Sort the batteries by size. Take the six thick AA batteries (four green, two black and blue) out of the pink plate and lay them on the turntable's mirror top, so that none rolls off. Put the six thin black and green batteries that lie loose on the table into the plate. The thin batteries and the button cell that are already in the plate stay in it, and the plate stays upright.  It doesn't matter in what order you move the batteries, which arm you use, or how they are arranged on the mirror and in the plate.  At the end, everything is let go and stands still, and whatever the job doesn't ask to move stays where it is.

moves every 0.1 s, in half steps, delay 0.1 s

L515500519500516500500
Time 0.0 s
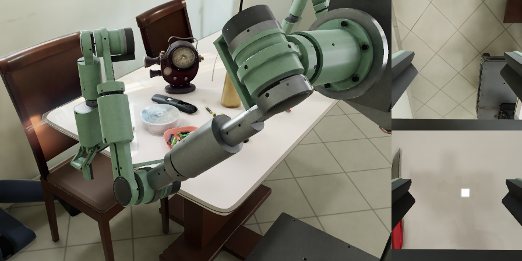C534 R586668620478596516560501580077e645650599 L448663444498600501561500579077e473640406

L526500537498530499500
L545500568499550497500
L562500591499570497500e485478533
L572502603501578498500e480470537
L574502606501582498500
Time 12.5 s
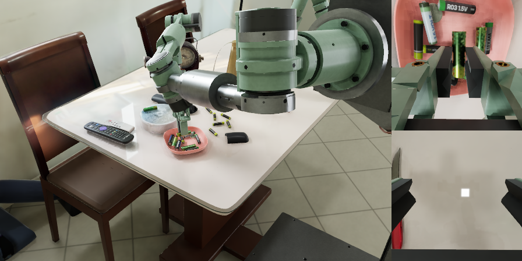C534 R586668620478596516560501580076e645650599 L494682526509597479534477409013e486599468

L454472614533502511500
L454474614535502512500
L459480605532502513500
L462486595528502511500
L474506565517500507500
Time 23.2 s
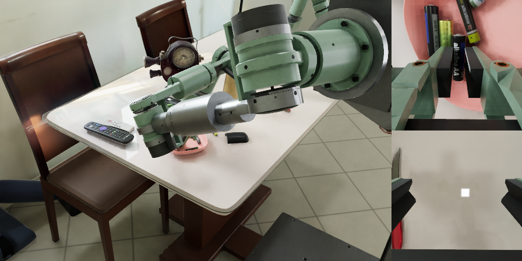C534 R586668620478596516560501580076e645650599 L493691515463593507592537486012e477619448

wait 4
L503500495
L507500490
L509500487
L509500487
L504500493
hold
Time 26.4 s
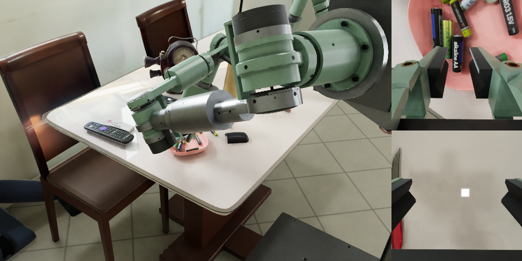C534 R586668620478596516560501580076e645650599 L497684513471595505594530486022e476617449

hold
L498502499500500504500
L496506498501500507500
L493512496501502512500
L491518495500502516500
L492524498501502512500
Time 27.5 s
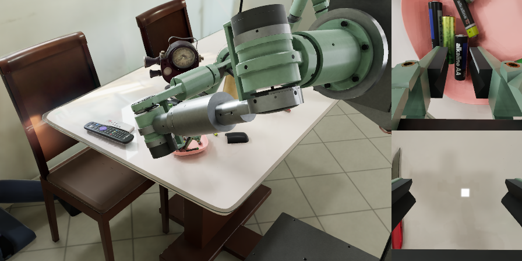C534 R586668620478596516560501580076e645650599 L494690512461592506591539485022e478619448

hold
hold
hold
hold
L501500498499500502488
L503502499499500502488
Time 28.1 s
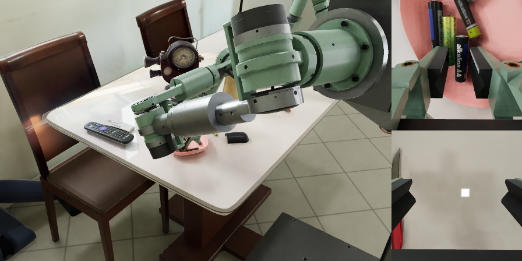C534 R586668620478596516560501580076e645650599 L493691512461592506591540485019e478619448

L500502500500498500491
hold
hold
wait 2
L499484502500502500500
L497470505498504499500
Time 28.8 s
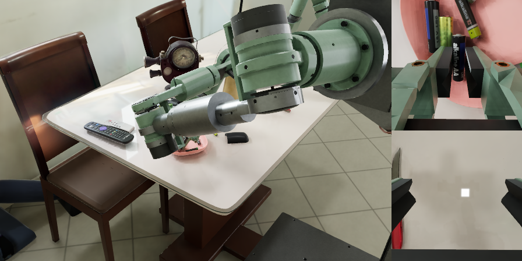C534 R586668620478596516560501580076e645650599 L493690512460592505590540485013e477617449

L476462535490528493500
L458460564484550484500
L445460580483556482500
L443462585482562479500
L442466587486564479500
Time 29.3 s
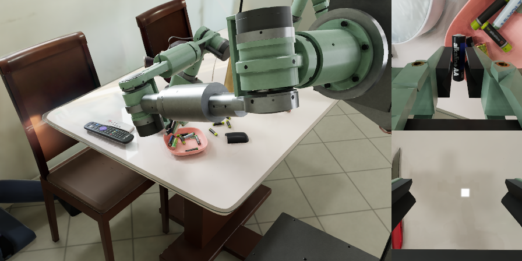C534 R586668620478596516560501580076e645650599 L483681528477597506576522439013e472603454

L443468588491564479500
L449474582494560481500
L453482574496552482500
L470502552498534487500
L486518534501518494500
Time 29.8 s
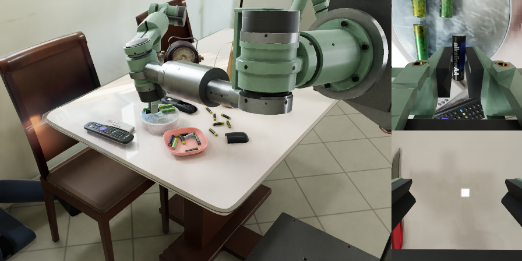C534 R586668620478596516560501580076e645650599 L469676548496600507537508407012e475590464

L497522514499510497500
L501518503
L502510501
hold
hold
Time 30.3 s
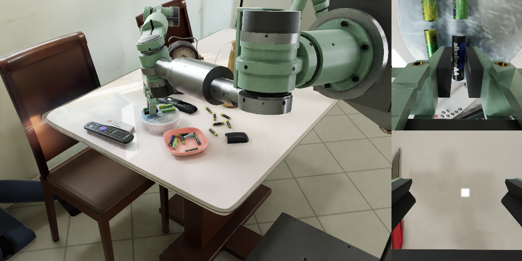C534 R586668620478596516560501580076e645650599 L469680550498600507533507406012e481590468

hold
hold
hold
hold
L500498500500500500509
L500498500500500500509
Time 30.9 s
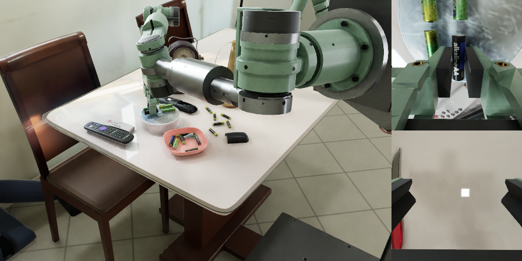C534 R586668620478596516560501580076e645650599 L469680550498600507533507406013e480590467

L501484498500498500507
L503472495
L523476467502474508500
L542486439503448515500
L551498423506442519500
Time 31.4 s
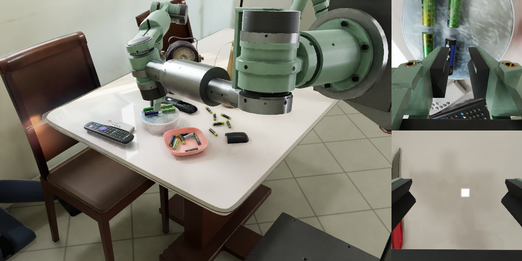C534 R586668620478596516560501580076e645650599 L475675543491599507553511416019e474592462

L554506418509438521500
L559512416514438521500
L561514417516438520500
L553516424516444518500
L546518432516450516500
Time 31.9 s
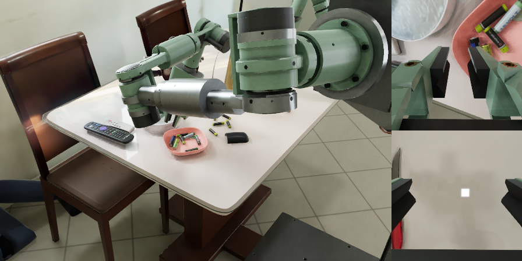C534 R586668620478596516560501580076e645650599 L490678521468595507588532465019e471604453

L531524451514464512500e533562486
L518528467509478509500e528552486
L505524482504488505500
L495518497
L496510500
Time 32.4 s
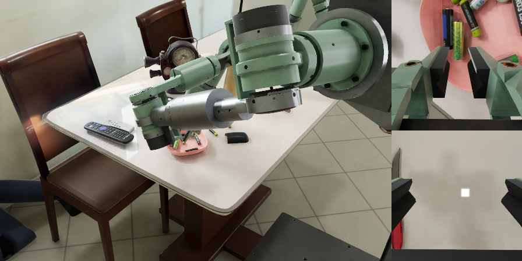C534 R586668620478596516560501580076e645650599 L494684514461592507590540485019e477615451

hold
hold
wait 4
L495508502
L488518501500496500500
L487526500
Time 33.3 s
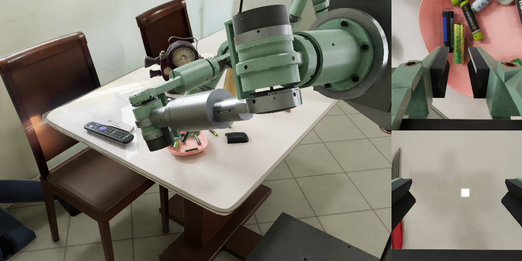C534 R586668620478596516560501580076e645650599 L493686514460592507591540486019e477616450

L488530501
L491520500
L496510500
L497506501
L497506501
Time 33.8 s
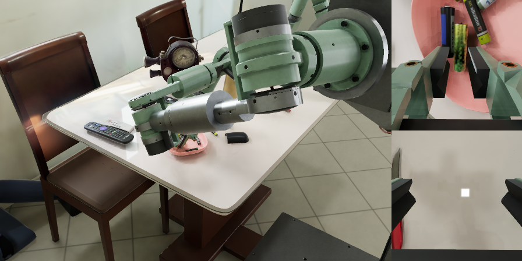C534 R586668620478596516560501580076e645650599 L491691514460592506591540487019e477617449

hold
hold
hold
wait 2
L501500498500500500491
L503502499500500500491
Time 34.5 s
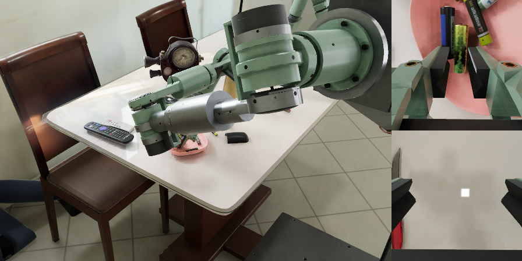C534 R586668620478596516560501580076e645650599 L491691514460592506591540487017e476617448

L502502501500500500493
hold
hold
hold
L501500498500500500506
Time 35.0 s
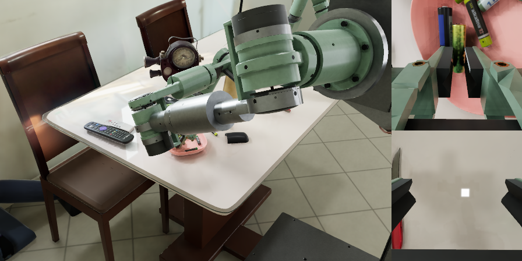C534 R586668620478596516560501580076e645650599 L490691514460591507590541487012e477617448

L501502498500500500506
L500504500500500500506
hold
hold
hold
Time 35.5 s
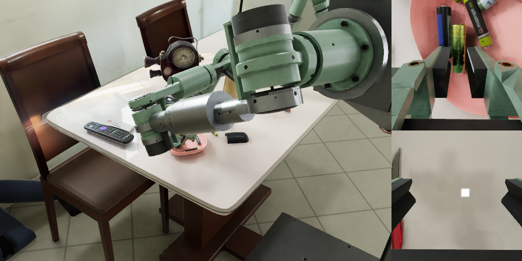C534 R586668620478596516560501580076e645650599 L490691514460591507590541487016e477617448

hold
hold
L501502498500500500493
L501500498500500500493
L500500500500500500495
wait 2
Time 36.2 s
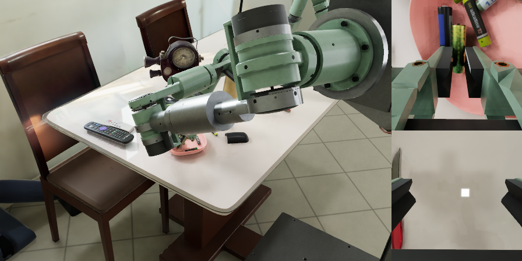C534 R586668620478596516560501580076e645650599 L490691515460591507590541487012e476616449

hold
L501486503498502499500
L500470504496504498500
L493462530488526489500
L486460556480550482500
L481460569479558480500
L482464575478562477500
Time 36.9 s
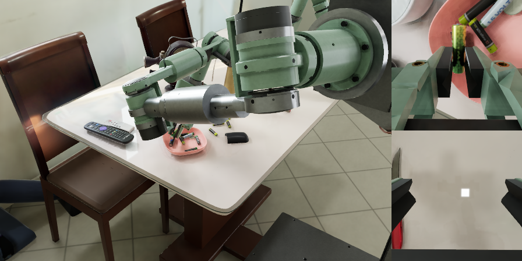C534 R586668620478596516560501580076e645650599 L488683524473596504583526451012e474606454

L483466577483562477500
L484468576486564476500
L485476569490560476500
L487482566494554478500
L493502546497536485500
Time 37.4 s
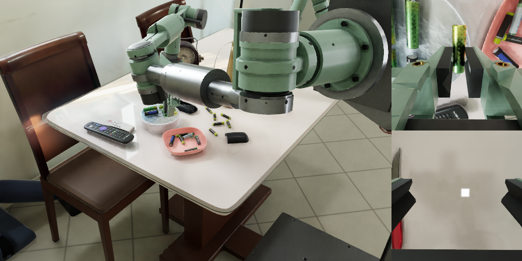C534 R586668620478596516560501580076e645650599 L483677543496600500541502409012e477592464

L498518529500520491500
L501522512500510496500
L502518501
L501510498
hold
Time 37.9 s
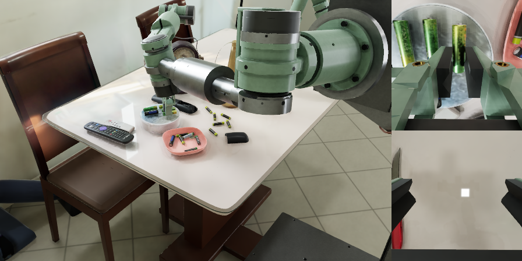C534 R586668620478596516560501580076e645650599 L483680547501600501533501406012e483590469

hold
hold
L500500500499500502509
L500498500499500502509
L501482498500498500507
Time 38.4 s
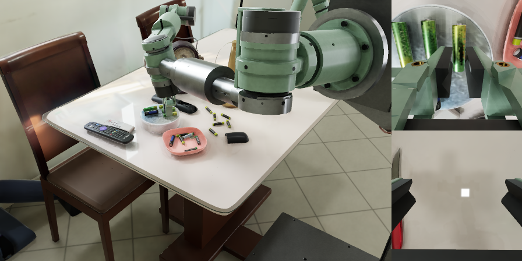C534 R586668620478596516560501580076e645650599 L483680547500600501533500406018e482591468

L503470495500494500500
L509476466501464507500
L515488440504434514500
L518502425508424515500
L517508418509418516500
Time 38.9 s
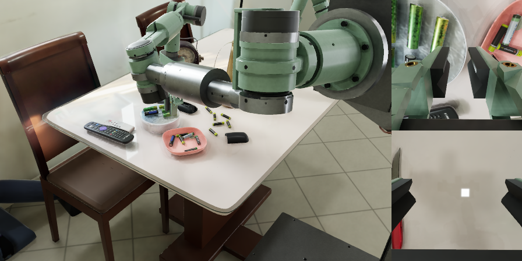C534 R586668620478596516560501580076e645650599 L487676536492600502572507431019e474594461

L518514421510424515500
L516518429511428513500
L510526448510448510500
L504532463508466507500
L499528481504482502500
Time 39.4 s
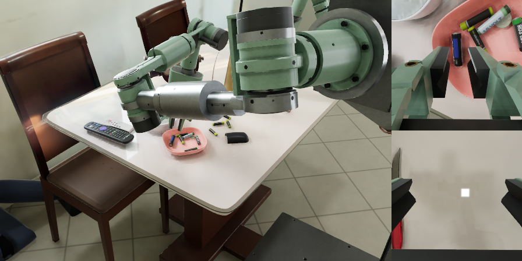C534 R586668620478596516560501580076e645650599 L490681520481598504597520485019e469604451

L496522495
L497510501
hold
hold
hold
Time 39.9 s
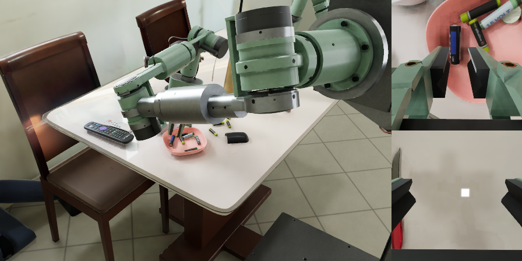C534 R586668620478596516560501580076e645650599 L490684519481598503597520485019e469608449

L496506507
L493510512
L493522510
L492532507
L494526503
L497518501
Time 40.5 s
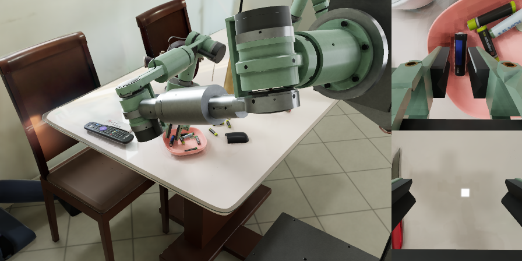C534 R586668620478596516560501580076e645650599 L487689521480598503597520486019e470609449

L497512501
L497508501
L500504500
hold
hold
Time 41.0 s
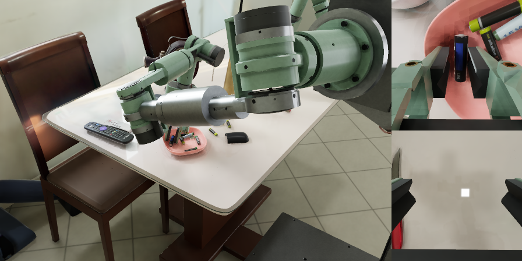C534 R586668620478596516560501580076e645650599 L487691521480598503597520486019e471610449

hold
L503500499
L504500500
L504502500
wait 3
L500498500500500500491
L500500500500500500491
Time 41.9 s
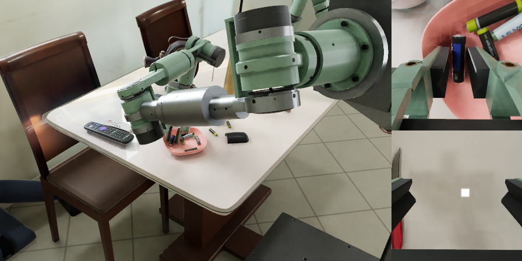C534 R586668620478596516560501580076e645650599 L488692521480598503597520486017e471610449

L500500500500500500493
hold
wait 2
L499482502500504500506
L498466504
L480454528494536494500
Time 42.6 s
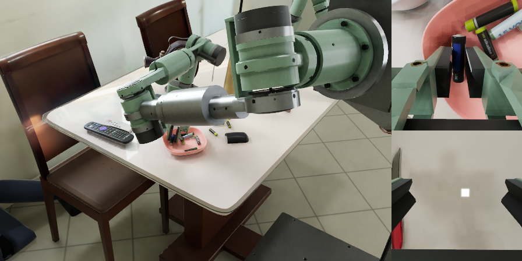C534 R586668620478596516560501580076e645650599 L488688521480598503597520484014e470606451

L464448549485568490500
L455450562486578488500
L453458566488584484500
L457468563492578485500
L461474559494574485500
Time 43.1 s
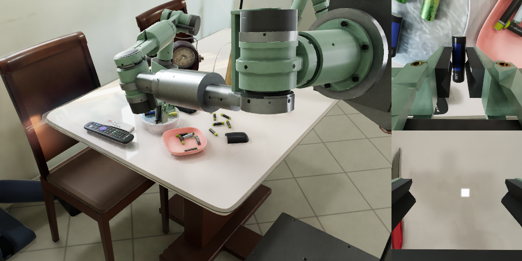C534 R586668620478596516560501580076e645650599 L476677536494600501558504418014e471593459

L471498541496552491500
L487518527499528493500
L496522512500512496500
L501518503
L499510502
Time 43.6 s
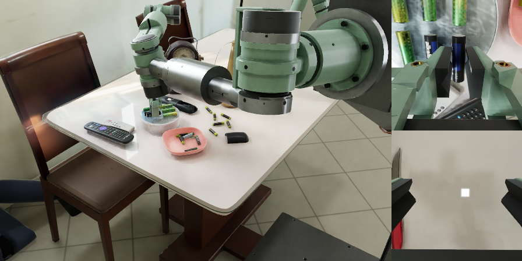C534 R586668620478596516560501580076e645650599 L472680543500600501534500406014e478589466

hold
hold
hold
hold
L500498500500502500514
L500498500500502500507
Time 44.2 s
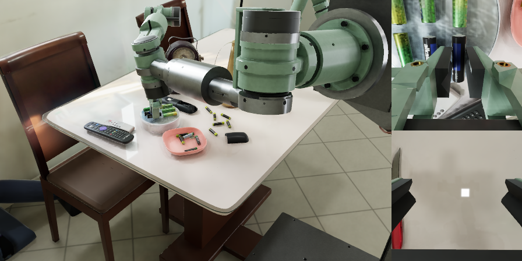C534 R586668620478596516560501580076e645650599 L472680543500600500533500406015e478589466

L504484500500500500505
L507470499
L549478506500504500500
L590488510500506500500
L614500512500508500500
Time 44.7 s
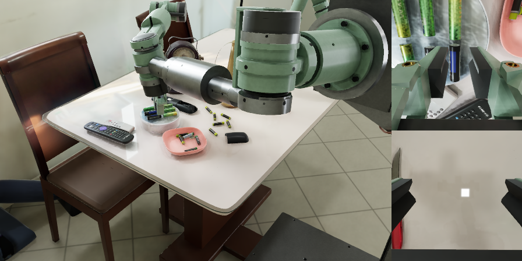C534 R586668620478596516560501580076e645650599 L482676544500600500532500405021e480589467

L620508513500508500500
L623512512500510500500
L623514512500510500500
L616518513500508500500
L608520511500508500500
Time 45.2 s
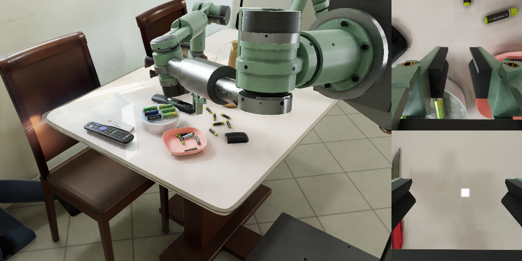C534 R586668620478596516560501580076e645650599 L515679547501600500525500403021e491592473

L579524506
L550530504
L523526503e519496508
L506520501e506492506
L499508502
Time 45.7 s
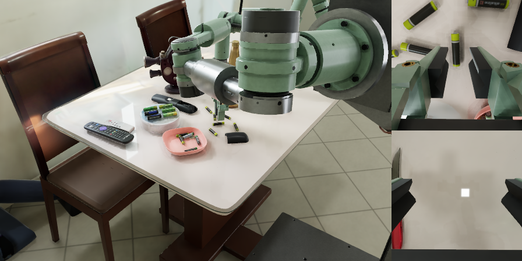C534 R586668620478596516560501580076e645650599 L528686548501600500523500403021e500594476

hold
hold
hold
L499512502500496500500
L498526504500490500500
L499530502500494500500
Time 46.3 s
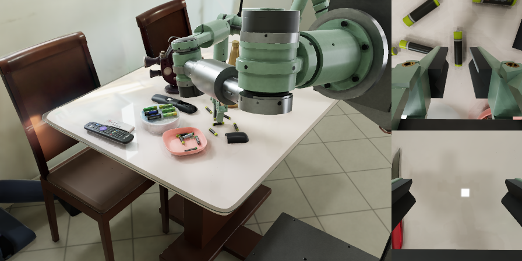C534 R586668620478596516560501580076e645650599 L527689549501600500527500404021e501595476

L500528500
L501520498
L503512499e504492505
L500506500e502488505
hold
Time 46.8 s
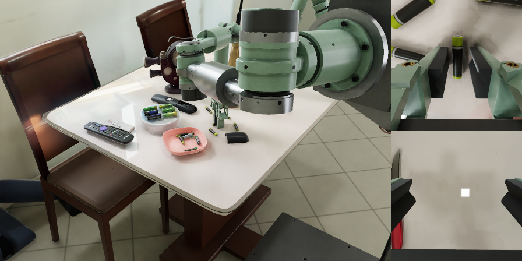C534 R586668620478596516560501580076e645650599 L528694549501600500527500404021e502596476

hold
hold
hold
L500500500500498500479
L502500501500498500479
L500500500500500500490
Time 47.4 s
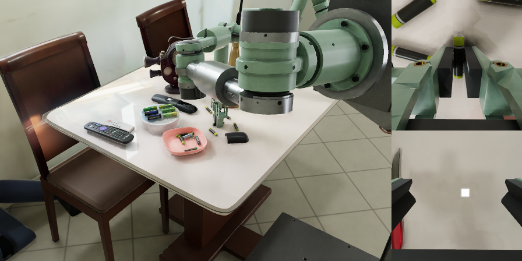C534 R586668620478596516560501580076e645650599 L527694549501600500528500404009e502595477

L500500500500500500492
L500500500500500500492
L500500500500500500492
L500484500
L498468499
L477458471
L457452445
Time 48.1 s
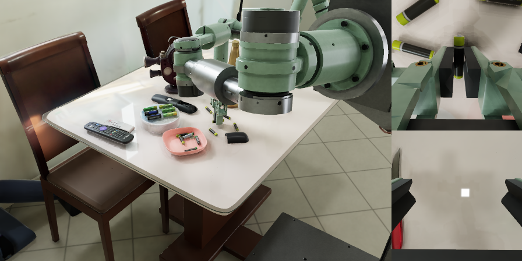C534 R586668620478596516560501580076e645650599 L526688546501600500528500404009e495594474

L435468424
L423486411
L423500406
L424508409
L441522429
